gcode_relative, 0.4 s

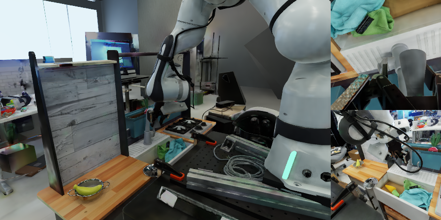R 617 -190 139, 37 -11 -92, 30 96 0, 51. Camera 4 569 509, 57 -77 -29, -81 -59 0

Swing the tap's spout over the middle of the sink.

G91 G1 X1.7 Y-21.9 Z0.5 A0.0 B-0.1 C9.2 S51.0
